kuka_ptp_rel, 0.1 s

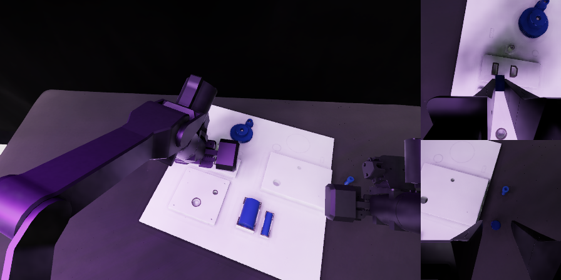R joints -2 86 53 -29 0 0, 350 -262 70, 46 -2 -89, -3 -100 0, 42. L joints -22 117 89 -38 0 -13, 446 68 57, 37 -16 -92, -17 -98 10, 10. Camera 153 27 540, 58 4 -82, 6 -100 0

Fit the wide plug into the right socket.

R: GRIP(43.4)
L: PTP_REL {A1 -0.67, A2 1.42, A3 1.74, A4 -0.26, A5 0.82, A6 1.21}
L: GRIP(6.2)
